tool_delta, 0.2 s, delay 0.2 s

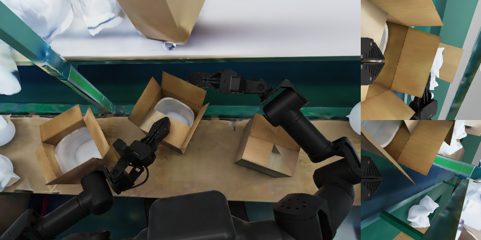R -12 811 372, -92 30 25, 13 -37 92, 1. L -102 835 216, 52 25 81, 84 -31 -45, 3. Camera 1043, -6 96 26, 100 6 0

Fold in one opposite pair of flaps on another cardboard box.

R523484501506497487501 L500500500500500500501
